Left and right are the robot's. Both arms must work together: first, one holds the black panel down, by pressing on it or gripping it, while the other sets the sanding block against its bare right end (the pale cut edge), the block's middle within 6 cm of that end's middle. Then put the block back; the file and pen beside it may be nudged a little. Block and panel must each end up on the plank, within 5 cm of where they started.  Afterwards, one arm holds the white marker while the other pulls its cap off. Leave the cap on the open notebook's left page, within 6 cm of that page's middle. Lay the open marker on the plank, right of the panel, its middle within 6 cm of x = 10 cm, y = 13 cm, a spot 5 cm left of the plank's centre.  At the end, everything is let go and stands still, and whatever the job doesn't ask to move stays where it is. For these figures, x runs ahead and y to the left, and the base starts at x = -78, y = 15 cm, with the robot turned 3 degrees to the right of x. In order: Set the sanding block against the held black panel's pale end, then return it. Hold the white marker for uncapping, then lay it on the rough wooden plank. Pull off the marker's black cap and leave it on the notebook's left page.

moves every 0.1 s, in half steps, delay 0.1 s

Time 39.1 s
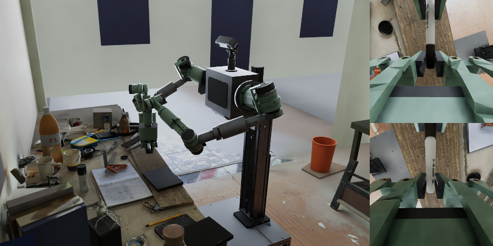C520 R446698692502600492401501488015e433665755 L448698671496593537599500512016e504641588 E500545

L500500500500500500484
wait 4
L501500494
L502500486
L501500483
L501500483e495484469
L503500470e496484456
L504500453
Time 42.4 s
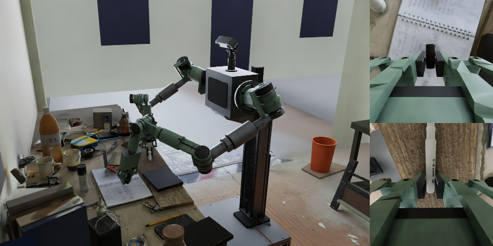C520 R447712692503600491401502488015e437670762 L426705598475593528575500566016e517644547 E500545

L500540496e507524514
L502528501
L502518501
L500508500
hold
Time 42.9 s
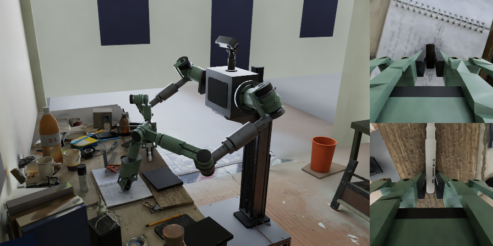C520 R446713692503600491401501488015e437671762 L426713597475593528575500567016e518648548 E500545

hold
hold
R500498500500500500525 L500498500500500500524
R500498500500500500525 L500500500500500500524
R500500500500500500523 L500500500500500500522
R500500500500500500507 L500500500500500500506
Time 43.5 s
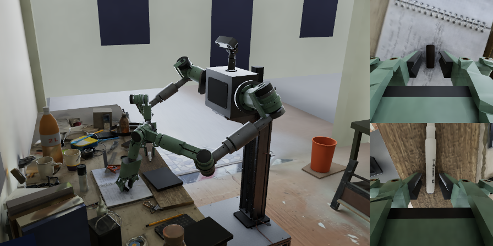C520 R446713692503600491401501488036e437671762 L426713597475593528575500567036e519648548 E500545

hold
hold
hold
R500474500500500500510 L507474494500500500511
R500448500500500500510 L513450486500500500511
R500426500499500502524 L516432479500500500523
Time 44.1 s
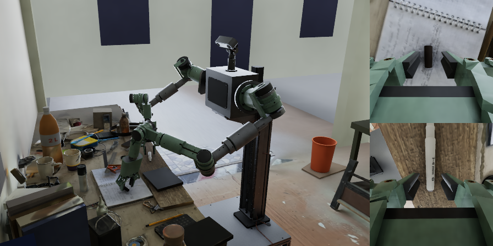C520 R446710692502600492401502488044e436669761 L427710597475593528575500566044e519647547 E500545

R500412500499500502518 L521420474500500500517
R499420497500498500523 L517426477500500500522
R499436497500498500514 L514440480500500500514
R501464498500500500509 L507466490500500500509
R501490498 L502490496
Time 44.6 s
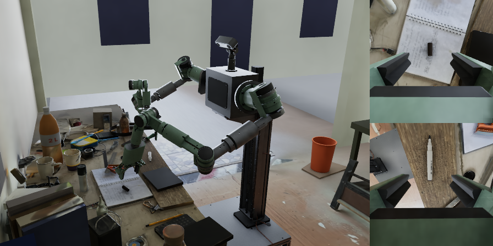C520 R446691692502600492401501488073e432662751 L431693592475593528575500566073e519641541 E500545

hold
hold
hold
hold
hold
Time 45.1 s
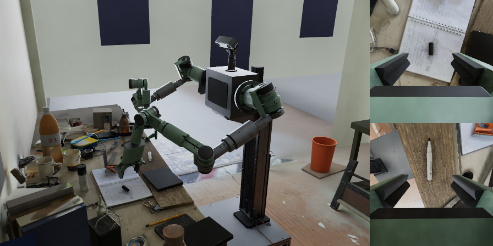C520 R446690692502600491401501488074e431661750 L431692591475593528575500566074e519640540 E500545

hold
hold
hold
hold
hold
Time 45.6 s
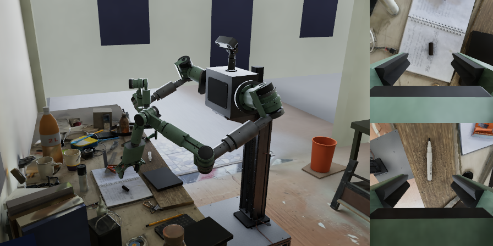C520 R446690692502600491401501488074e431661750 L431692591475593528575500566074e519640540 E500545

hold
hold
hold
hold
hold
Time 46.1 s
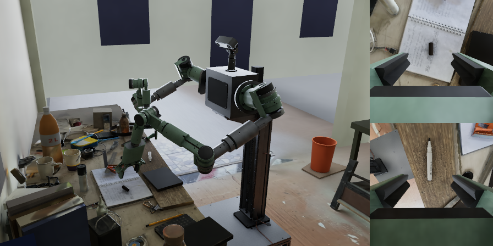C520 R446690692502600491401501488074e431661750 L431692591475593528575500566074e519640540 E500545

done
